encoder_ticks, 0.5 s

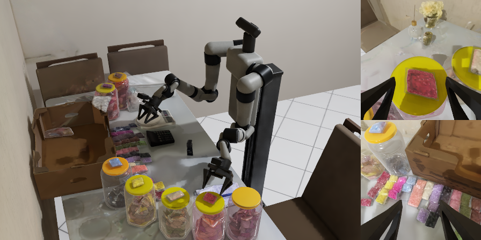R joints 5 3 -14 -135 -4 76 -15, 521 -48 262, 71 37 -60, 39 -91 -11, 54. L joints 14 -9 45 -140 -10 63 -16, 376 511 249, 65 57 -50, 66 -75 0, 73. Camera 858 1512 1342, -27 -78 -56, -95 33 0
2110,2078,1889,511,1997,2917,1878,54,2210,1946,2563,450,1932,2768,1868,73

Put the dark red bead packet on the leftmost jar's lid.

2110,2078,1889,511,1997,2917,1878,54,2285,2119,2408,355,2135,2923,1957,75
